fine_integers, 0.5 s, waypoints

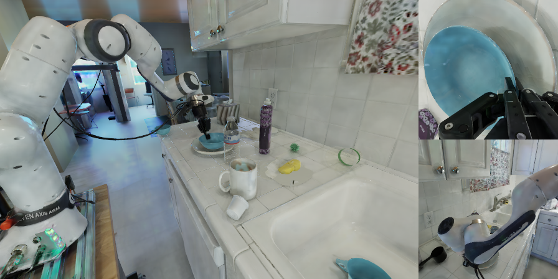R 629 133 41, -2 -49 -87, 3 87 -49, 4. Camera 217 -602 377, 46 80 -38, 85 -52 -7
62927,13301,4108,-589,-30299,7946,410

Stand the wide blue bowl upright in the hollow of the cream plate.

62932,13456,3974,-692,-30200,7870,3
